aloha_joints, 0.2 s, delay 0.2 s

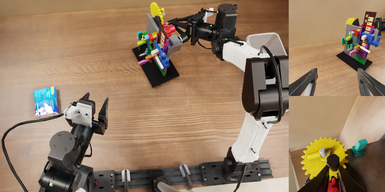R joints 1 116 73 21 -54 83, 514 -104 186, 53 82 -21, -29 -7 -96, 15. L joints -20 8 18 -17 0 0, 217 170 243, 93 -34 -14, -34 -94 0, 57. Camera -41 47 891, 37 -2 -93, -8 -100 -1
[-0.349, 0.144, 0.309, -0.299, -0.007, 0.003, 0.60, 0.009, 2.028, 1.277, 0.368, -0.948, 1.443, 0.15]

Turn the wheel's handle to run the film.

[-0.349, 0.144, 0.309, -0.299, -0.007, 0.003, 0.61, 0.022, 1.997, 1.319, 0.319, -1.013, 1.464, 0.12]
